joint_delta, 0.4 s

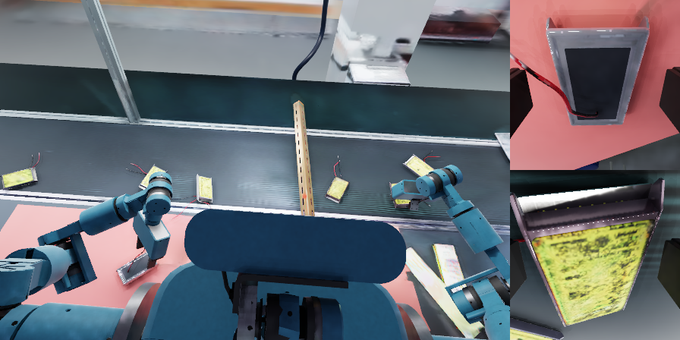R joints 138 -68 50 69 34 -79 26, 621 -487 24, 38 0 -92, 1 100 0, 72. L joints -117 -71 152 -116 -47 130 -28, 320 373 50, -26 28 -92, -76 -65 2, 72. Camera -63 23 953, 64 3 -77, 7 -100 2

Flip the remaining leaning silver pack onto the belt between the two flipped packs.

R494529563639561409541501 L561517491477572490532501
